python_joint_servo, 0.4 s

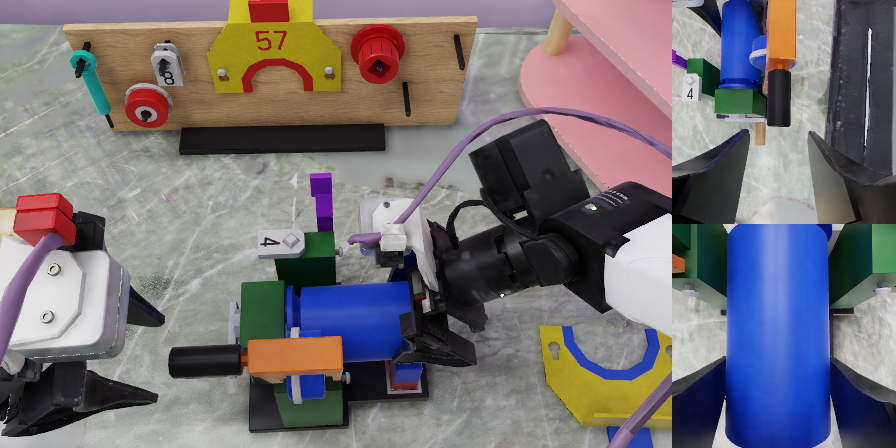R joints 27 88 57 -33 -46 -54, 249 -65 118, -4 78 -62, 100 4 -1, 76. L joints -30 59 79 -70 41 45, 142 118 310, 9 -81 -57, -99 -5 -9, 49. Camera 5 -10 706, 51 1 -86, 1 -100 -1
right.servo_j([0.466, 1.537, 1.003, -0.572, -0.798, -0.942])
right.gripper.move(0.076)
left.servo_j([-0.522, 1.034, 1.386, -1.228, 0.724, 0.782])
left.gripper.move(0.049)

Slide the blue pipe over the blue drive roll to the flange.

right.servo_j([0.473, 1.559, 1.011, -0.540, -0.798, -0.935])
right.gripper.move(0.064)
left.gripper.move(0.048)
